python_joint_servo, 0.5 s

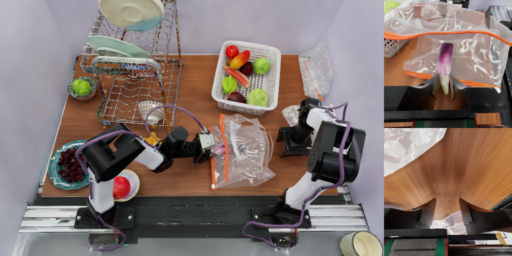R joints -17 97 55 -48 2 72, 263 -353 22, -1 -3 -100, -100 -3 1, 64. L joints -49 109 37 52 26 13, 238 -78 45, 22 -92 -31, -98 -21 -5, 25. Camera -171 13 954, 49 -1 -87, 0 -100 1
right.servo_j([-0.289, 1.693, 0.961, -0.834, 0.030, 1.254])
right.gripper.move(0.064)
left.servo_j([-0.862, 1.910, 0.651, 0.900, 0.453, 0.220])
left.gripper.move(0.025)

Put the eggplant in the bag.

left.servo_j([-0.858, 2.016, 0.718, 0.983, 0.500, 0.206])
left.gripper.move(0.000)
